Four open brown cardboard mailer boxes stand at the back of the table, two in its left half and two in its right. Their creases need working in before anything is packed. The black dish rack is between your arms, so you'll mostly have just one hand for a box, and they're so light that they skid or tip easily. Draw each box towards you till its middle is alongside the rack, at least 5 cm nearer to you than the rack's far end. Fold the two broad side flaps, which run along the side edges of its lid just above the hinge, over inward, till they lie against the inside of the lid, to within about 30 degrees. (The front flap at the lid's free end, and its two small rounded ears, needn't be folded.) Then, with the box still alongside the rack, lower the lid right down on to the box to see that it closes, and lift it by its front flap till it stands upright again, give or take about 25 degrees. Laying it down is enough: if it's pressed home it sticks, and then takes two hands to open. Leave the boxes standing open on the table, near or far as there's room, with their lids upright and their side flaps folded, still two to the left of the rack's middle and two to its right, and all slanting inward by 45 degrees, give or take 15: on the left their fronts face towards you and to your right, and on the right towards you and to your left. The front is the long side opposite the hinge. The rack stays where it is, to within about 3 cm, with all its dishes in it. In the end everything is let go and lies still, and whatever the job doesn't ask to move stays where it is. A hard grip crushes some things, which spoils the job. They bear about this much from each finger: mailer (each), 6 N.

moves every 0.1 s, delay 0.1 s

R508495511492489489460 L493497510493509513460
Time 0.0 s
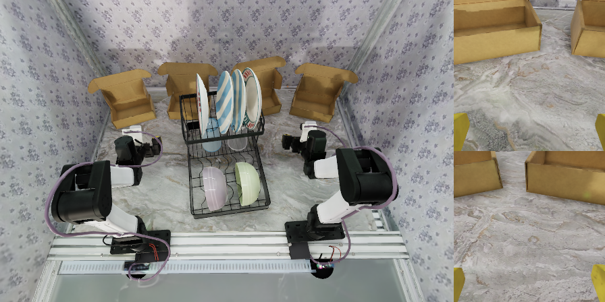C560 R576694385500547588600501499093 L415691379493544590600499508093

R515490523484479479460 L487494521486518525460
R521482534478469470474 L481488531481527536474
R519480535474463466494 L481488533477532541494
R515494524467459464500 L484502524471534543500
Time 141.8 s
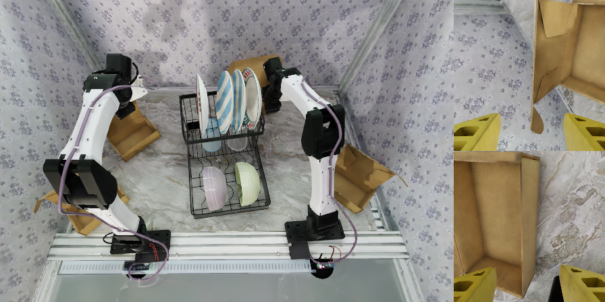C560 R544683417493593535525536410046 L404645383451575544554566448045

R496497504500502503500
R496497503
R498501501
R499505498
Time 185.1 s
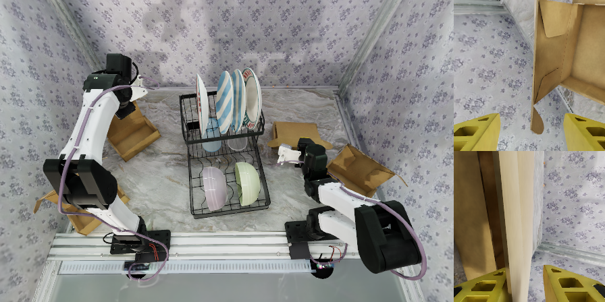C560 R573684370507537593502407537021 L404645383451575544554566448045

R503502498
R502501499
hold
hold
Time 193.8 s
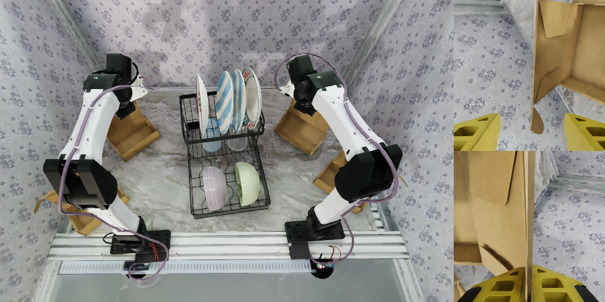C560 R578645389549570552546429553002 L404645383451575544554566448045

R519517526502497504500
R517524529500497504500
R515529528499496503500
R515532527499495503500
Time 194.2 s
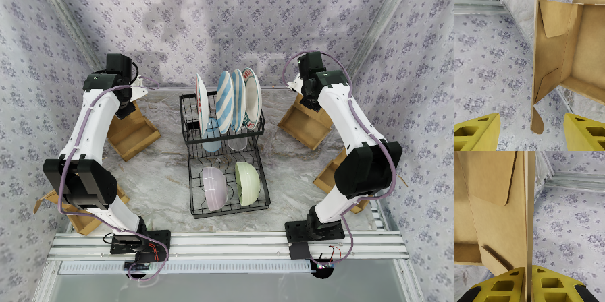C560 R585648395549570552548428551002 L404645383451575544554566448045

R513533521498495504500
R511533517496495504500
R508529514496496504500
R507527512496496504500
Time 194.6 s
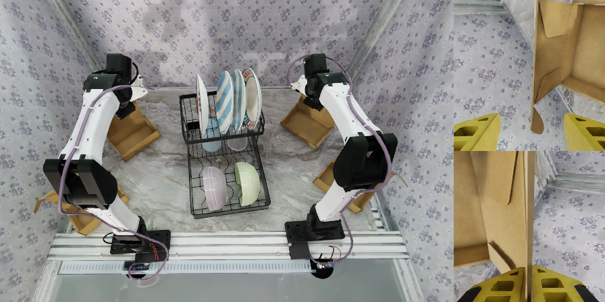C560 R590654400549571551548430553002 L404645383451575544554566448045

R506522511496496504500
R507518510497496504500
R507514510498496503500
R507509511499496503500
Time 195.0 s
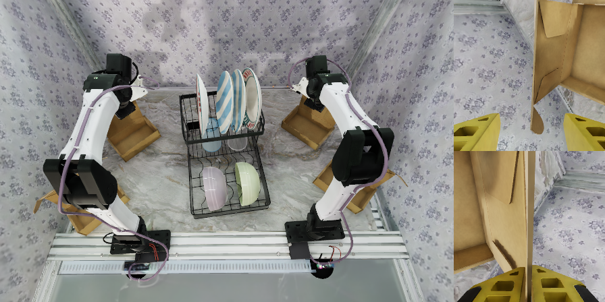C560 R592659402548574548549432555002 L404645383451575544554566448045

R504506511500496502500
R502504510501497502500
R500502508501497503500
R500501508502497503500
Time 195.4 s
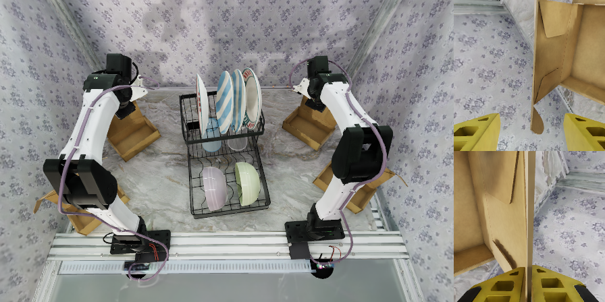C560 R593661403548574547549433557002 L404645383451575544554566448045

R500501507502497503500
R500503507501497503500
R500502506501497502500
R499502505
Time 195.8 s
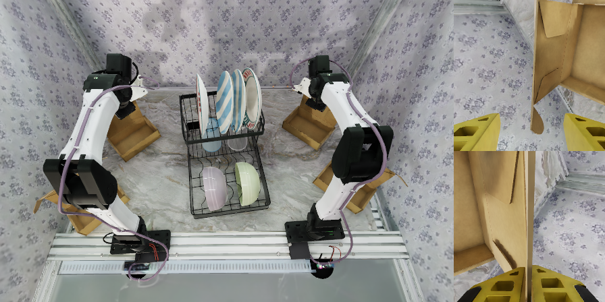C560 R594661404546575548549434557002 L404645383451575544554566448045

R498501504
R499500502
hold
hold
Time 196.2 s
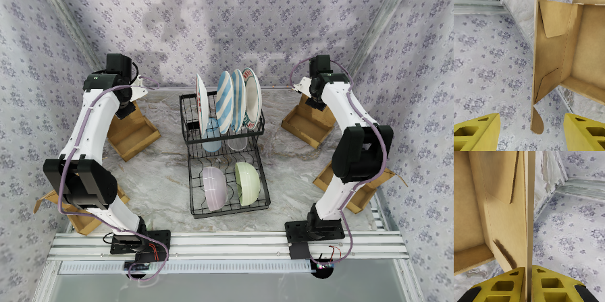C560 R593661405544575549548434557002 L404645383451575544554566448045

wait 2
R503502502
R505503504
R508504507
R508502508
R508499509
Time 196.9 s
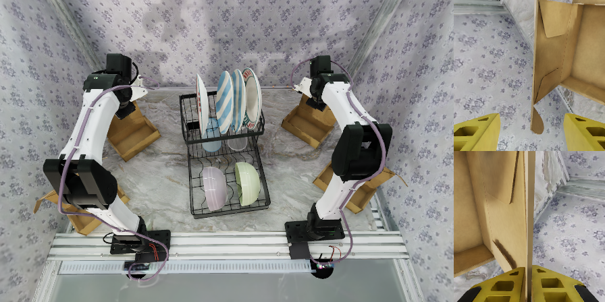C560 R595663406544575548549434557002 L404645383451575544554566448045

R508498509
R505498506
R503499503
hold
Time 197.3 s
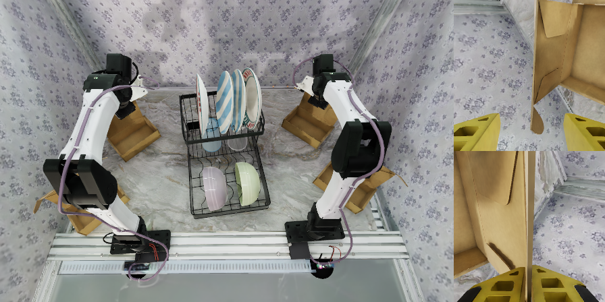C560 R597663408545575549549434557002 L404645383451575544554566448045

hold
hold
hold
R500499500500500500540
R500499500500500500540
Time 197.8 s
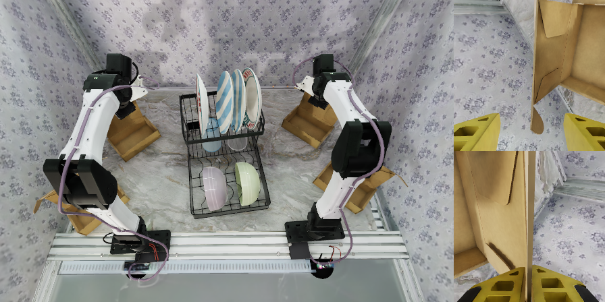C560 R597663408544575549549434557011 L404645383451575544554566448045

R500499500500500500525
hold
hold
hold
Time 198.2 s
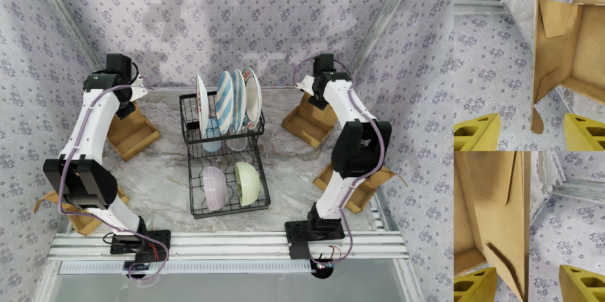C560 R597663409544575549548434557045 L404645383451575544554566448045

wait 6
R495492494
R489483489
R484475483
R482469478
R479464473
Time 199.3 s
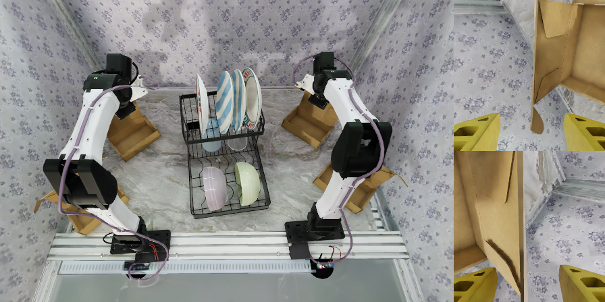C560 R596661408544576548548435558045 L404645383451575544554566448045

R479458470
R487464474502503499500
R494473479502503498500
R499484483501503498500
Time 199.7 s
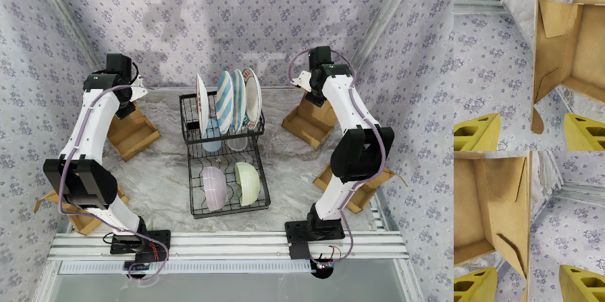C560 R590653404542576549548435559045 L404645383451575544554566448045

R500489486500503498500
R500488487501503498500
R500488488501503498500
R499488490502502498500
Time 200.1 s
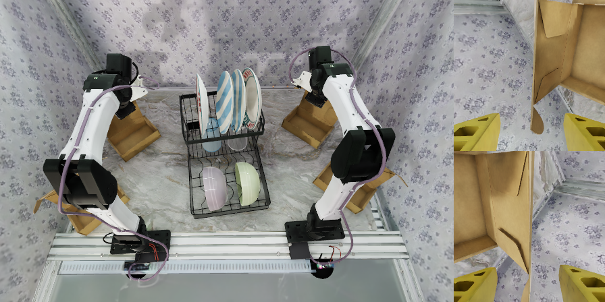C560 R590652402544576548549435558045 L404645383451575544554566448045

R499490493
R500495497
hold
R500505500
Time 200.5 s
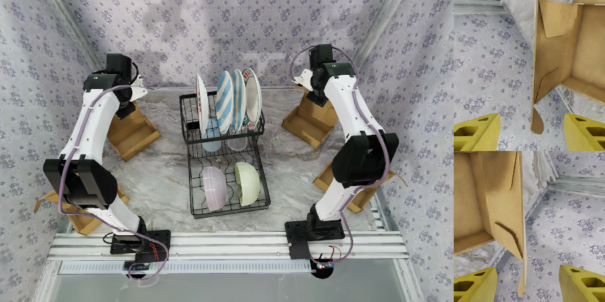C560 R590648400545574549549433556045 L404645383451575544554566448045

R500505501
R500505501
R500505501
R500505501
R500505501
R500505501
R500505501
R500505501
R500505501
R500504501
R499503501
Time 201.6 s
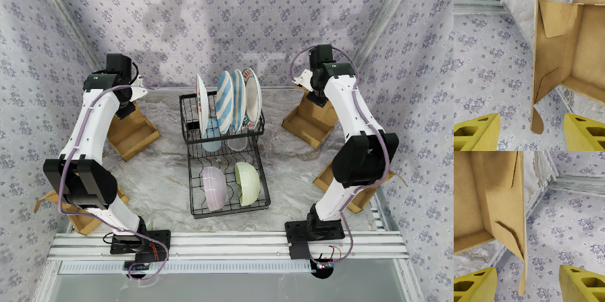C560 R590649400545574549549433556045 L404645383451575544554566448045

R500503502
R500503501
R500502501
R500502502
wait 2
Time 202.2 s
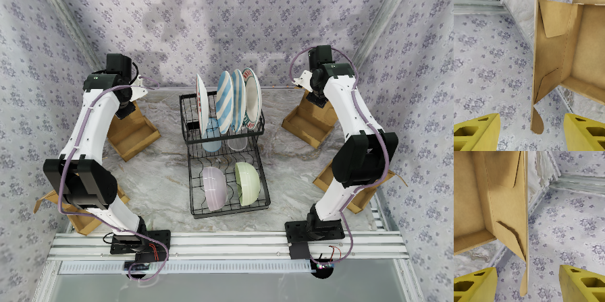C560 R590650400545575548549434557045 L404645383451575544554566448045

R500498501
